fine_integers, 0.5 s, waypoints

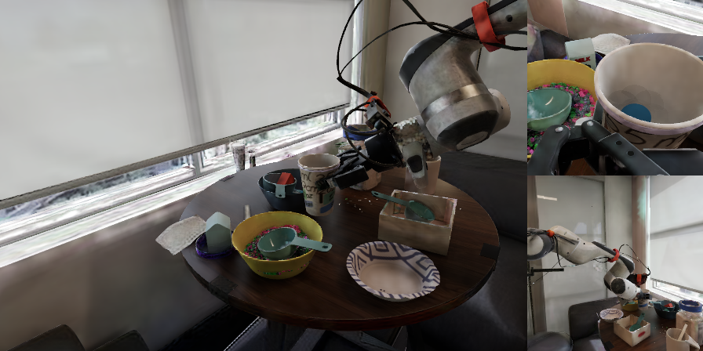R 678 109 130, 76 49 -43, 54 -84 0, 80. Camera 300 616 401, 68 -62 -38, -69 -72 -7
67819,10948,12961,-23264,-6797,-14742,7993

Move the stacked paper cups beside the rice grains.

62489,5040,23755,-23057,-7009,-14673,7989
